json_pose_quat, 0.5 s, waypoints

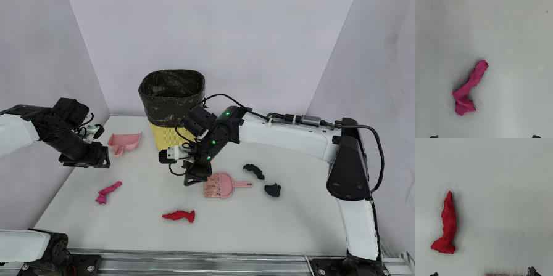R 219 67 169, 3 48 -87, 99 12 10, 59. L 251 357 173, 33 -7 -94, -7 -100 5, 67. Camera -172 11 655, 76 -1 -65, 1 -100 2
{"right": {"position": [0.219, 0.067, 0.169], "rotation": [0.152, -0.632, -0.734, -0.199], "gripper": 0.059}, "left": {"position": [0.251, 0.357, 0.173], "rotation": [0.032, 0.985, -0.030, 0.168], "gripper": 0.067}}

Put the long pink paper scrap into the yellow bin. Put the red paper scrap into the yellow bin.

{"right": {"position": [0.191, 0.051, 0.125], "rotation": [0.146, -0.633, -0.750, -0.121], "gripper": 0.058}, "left": {"position": [0.209, 0.378, 0.134], "rotation": [0.003, 0.996, -0.006, 0.086]}}
